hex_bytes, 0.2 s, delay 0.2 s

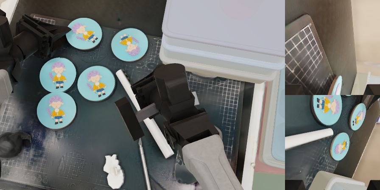R 49 781 287, -35 70 62, -34 -71 61, 30. L -203 859 421, 47 49 74, 32 -87 37, 28. Camera 893, 0 96 28, 100 0 0

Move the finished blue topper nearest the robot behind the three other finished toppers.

8008008008008008009A08347C779A8397F37F89DA
